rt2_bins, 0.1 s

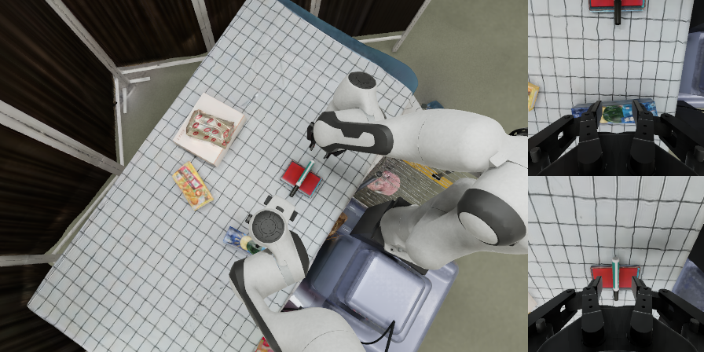R 366 -284 120, -2 36 -93, -100 -6 0, 42. L 352 23 159, 0 1 -100, -100 -7 0, 42. Camera 334 45 1283, 11 -13 -99, -81 -59 -1

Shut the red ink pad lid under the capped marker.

0 128 128 128 128 128 128 128 128 128 128 128 128 128 128
